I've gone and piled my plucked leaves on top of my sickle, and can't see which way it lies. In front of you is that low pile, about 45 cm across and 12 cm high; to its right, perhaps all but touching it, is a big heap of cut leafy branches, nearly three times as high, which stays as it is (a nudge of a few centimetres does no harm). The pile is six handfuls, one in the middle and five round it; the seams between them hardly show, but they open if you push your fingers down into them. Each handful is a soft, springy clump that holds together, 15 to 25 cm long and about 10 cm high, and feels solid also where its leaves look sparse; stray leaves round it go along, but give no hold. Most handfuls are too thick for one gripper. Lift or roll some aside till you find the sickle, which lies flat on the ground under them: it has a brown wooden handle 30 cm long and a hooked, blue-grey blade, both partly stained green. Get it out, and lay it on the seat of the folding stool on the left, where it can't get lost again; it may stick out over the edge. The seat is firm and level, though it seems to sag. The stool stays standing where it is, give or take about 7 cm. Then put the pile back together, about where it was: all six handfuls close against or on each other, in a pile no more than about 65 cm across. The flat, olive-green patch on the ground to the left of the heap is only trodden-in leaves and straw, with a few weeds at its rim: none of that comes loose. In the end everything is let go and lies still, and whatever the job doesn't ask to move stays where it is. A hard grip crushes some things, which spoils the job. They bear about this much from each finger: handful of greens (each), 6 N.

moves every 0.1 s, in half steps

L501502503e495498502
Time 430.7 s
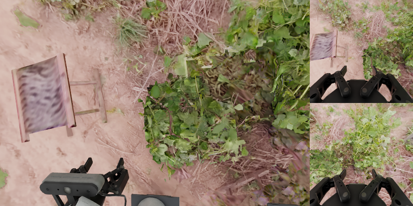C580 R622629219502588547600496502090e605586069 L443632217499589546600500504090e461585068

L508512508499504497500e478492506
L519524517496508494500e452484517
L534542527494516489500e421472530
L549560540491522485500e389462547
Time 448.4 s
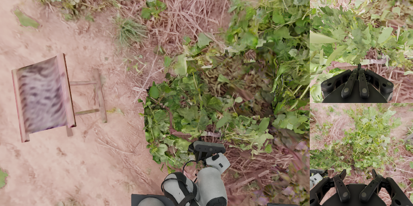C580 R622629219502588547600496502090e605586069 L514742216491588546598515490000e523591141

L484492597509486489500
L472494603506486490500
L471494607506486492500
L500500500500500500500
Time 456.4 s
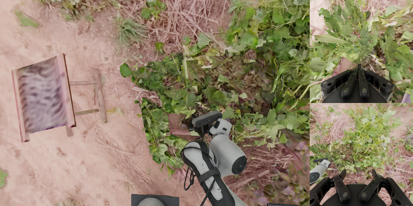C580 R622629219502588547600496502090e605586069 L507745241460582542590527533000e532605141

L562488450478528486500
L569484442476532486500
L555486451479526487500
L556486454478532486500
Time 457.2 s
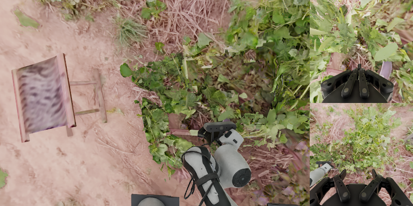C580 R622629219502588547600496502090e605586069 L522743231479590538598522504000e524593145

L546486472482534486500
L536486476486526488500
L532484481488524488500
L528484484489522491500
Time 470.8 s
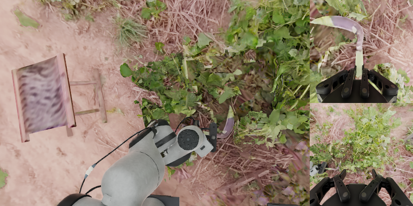C580 R622629219502588547600496502090e605586069 L512749219517598491495492400020e456588191

L523412497502500460490
L535414495501500461490
L556430495501500472490
L580450496501500481490
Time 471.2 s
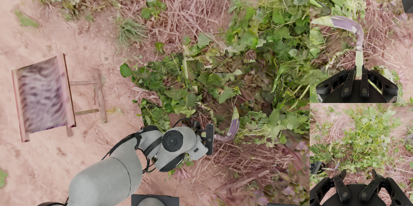C580 R622629219502588547600496502090e605586069 L516739218532594491494493400020e442586187

L598466498500500489490
L611474498501500492490
L613464504502498496490
L609452513502496501490
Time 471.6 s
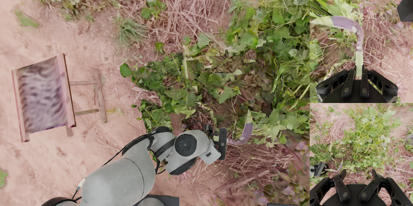C580 R622629219502588547600496502090e605586069 L530736215534594490492493401020e447585188

L594424518501496507490
L578400521502496516490
L560378523504496521490
L545366523507496525490
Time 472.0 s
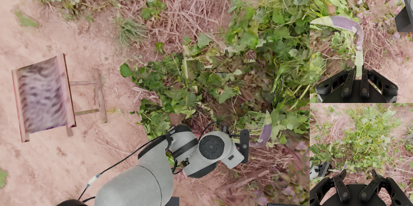C580 R622629219502588547600496502090e605586069 L545725215530595488493490401020e454581185

L532370522509496525490
L522382520508496523490
L508416518506496516490
L499446517505496509490
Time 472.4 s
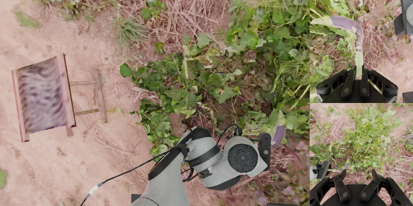C580 R622629219502588547600496502090e605586069 L550711215520598492493493400020e459573175

L493470517
L492480514
L495482513
L497482512
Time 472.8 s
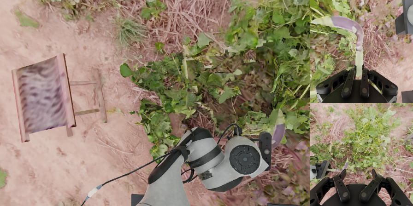C580 R622629219502588547600496502090e605586069 L549710216519598492495493400020e459571173

L499484508
L500486506
L500488506
L500492506
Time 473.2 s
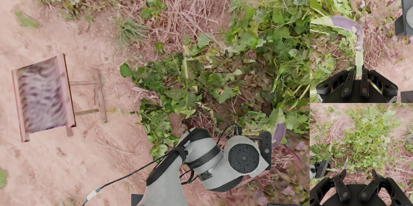C580 R622629219502588547600496502090e605586069 L549708217519598492496493400020e459571172

L500496504
L500498504
hold
hold
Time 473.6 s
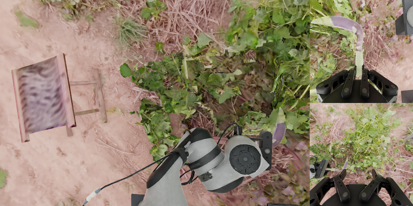C580 R622629219502588547600496502090e605586069 L548708217519598493495494400020e459570171

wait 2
L478486506497494501490
L454470511497486501490
L416448524498478504490
L395438530502474505490
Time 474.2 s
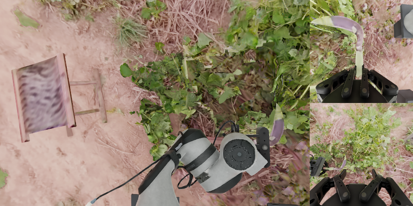C580 R622629219502588547600496502090e605586069 L545702219521597491502490401020e456568167

L397454524505478509490
L396466520506478511490
L417478511504482510490
L410460519503476508490
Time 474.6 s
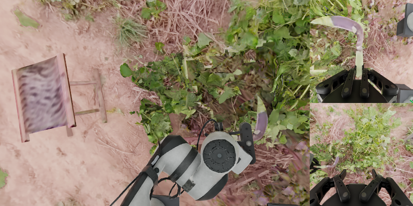C580 R622629219502588547600496502090e605586069 L530696221517598493512491401020e452563154

L399440530502470505490
L385420543504464502490
L384404549503462497490
L389390547504462491490
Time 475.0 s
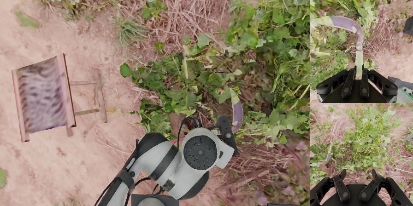C580 R622629219502588547600496502090e605586069 L511690225509599493529491405020e443562147

L392382546505462487490
L391378550509462489490
L399388549510466491490
L409400547511468494490
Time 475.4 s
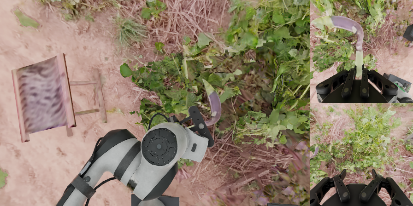C580 R622629219502588547600496502090e605586069 L492677229512599493546488412020e426566139

L416410545512472496490
L442430541512478498490e434532466
L437436541513478499490e441530469
L428436544513476501490
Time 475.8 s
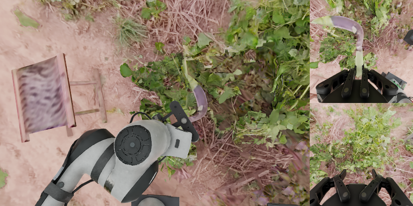C580 R622629219502588547600496502090e605586069 L484672231512599494554488416020e420568135

L414434546513474501490
L426440543513478499490
L420440542513478499490e447530467
L413442542513476501490e447532467
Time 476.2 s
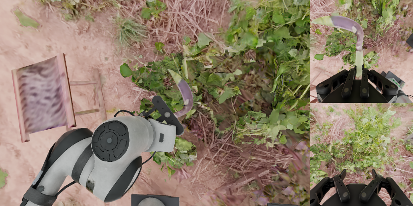C580 R622629219502588547600496502090e605586069 L474668234511599494561489422020e418569132

L404440544513472501490
L420448541512476498490
L413452542512474498490
L407456542512472498490
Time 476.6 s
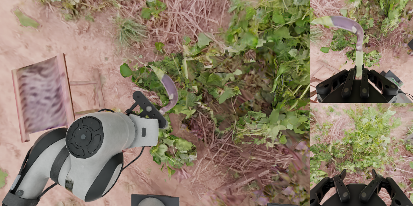C580 R622629219502588547600496502090e605586069 L464664237511599495569489428020e416571130

L395456543513470501490e452532474
L412460539513476501490e455530477
L409462538512474498490
L404466538512474498490
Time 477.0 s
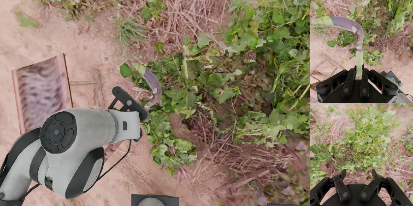C580 R622629219502588547600496502090e605586069 L452662240511599496577489437020e414572128

L390468541511470500490
L407470535513476501490
L403474536512474503490e462528482
L399478534510472502490e463528485
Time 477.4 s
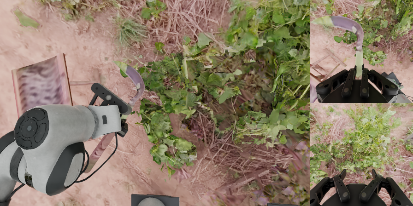C580 R622629219502588547600496502090e605586069 L442661242511599497582490444020e413572127

L390480536510470502490
L408478533511476500490
L404480534510476502490
L400482532509474504490
